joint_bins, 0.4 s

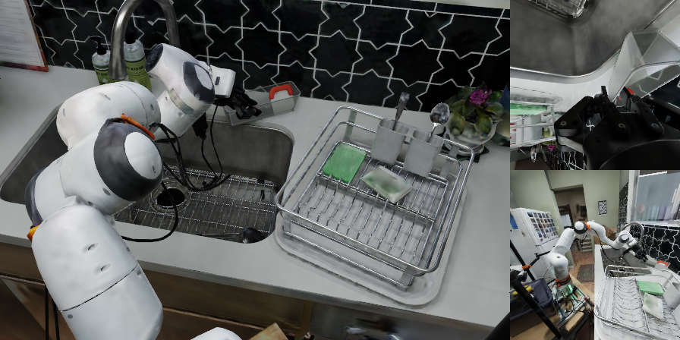R joints 6 46 -50 -91 -15 144 89, 522 589 67, 72 -8 -69, 23 96 13, 30. Camera 1 -210 848, 37 57 -73, 84 -55 0

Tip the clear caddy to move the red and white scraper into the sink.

129 128 127 127 127 129 129 86
